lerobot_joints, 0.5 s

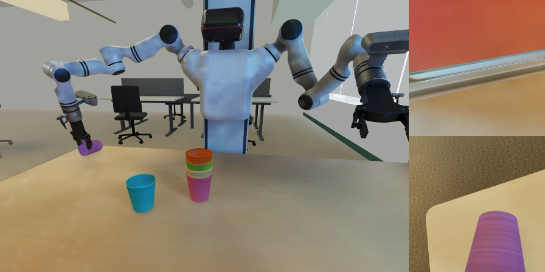R joints 12 68 -95 -48 53 92 165, 114 -611 71, -35 -16 -92, 19 95 -23, 52. L joints -12 -113 45 115 129 89 -150, 431 325 248, 81 -22 -55, -27 -96 -3, 64. Camera 835 38 341, -95 -15 -28, -15 99 0
{"right_j1.pos": 11.8, "right_j2.pos": 67.7, "right_j3.pos": -95.2, "right_j4.pos": -48.3, "right_j5.pos": 53.3, "right_j6.pos": 92.1, "right_j7.pos": 164.7, "right_grip.pos": 81, "left_j1.pos": -11.5, "left_j2.pos": -113.1, "left_j3.pos": 44.6, "left_j4.pos": 115.4, "left_j5.pos": 129.5, "left_j6.pos": 89.4, "left_j7.pos": -150.0, "left_grip.pos": 100}

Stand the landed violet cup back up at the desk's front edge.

{"right_j1.pos": 9.9, "right_j2.pos": 71.0, "right_j3.pos": -96.3, "right_j4.pos": -46.1, "right_j5.pos": 51.9, "right_j6.pos": 86.9, "right_j7.pos": 163.4, "right_grip.pos": 34, "left_j1.pos": -11.5, "left_j2.pos": -113.1, "left_j3.pos": 44.6, "left_j4.pos": 115.4, "left_j5.pos": 129.5, "left_j6.pos": 89.4, "left_j7.pos": -150.0, "left_grip.pos": 100}
